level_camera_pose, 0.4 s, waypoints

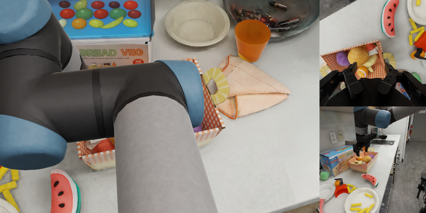R -122 595 406, 13 97 22, -99 11 7, 72. Camera 775, 0 82 57, 100 0 0
R469649351513597522401511507072

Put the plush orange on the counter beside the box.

R484660374510597524402505521072
